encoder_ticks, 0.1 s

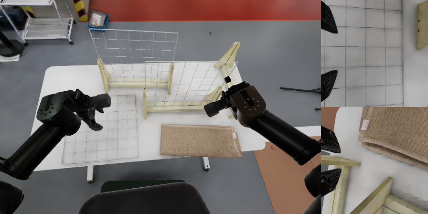R joints -60 -61 75 -97 39 24 84, 483 -433 117, 11 -40 -91, 96 29 -1, 32. L joints -31 40 -39 -99 -28 39 -82, 464 214 53, 6 -25 -97, -100 -8 -4, 71. Camera 135 -5 866, 44 -8 -89, -3 -100 7
1370,1357,2905,940,2496,2317,3008,32,1690,2503,1606,927,1725,2490,1120,71

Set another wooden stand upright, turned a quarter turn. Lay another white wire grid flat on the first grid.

1367,1323,2908,904,2484,2228,2974,32,1748,2516,1625,814,1702,2509,1188,72
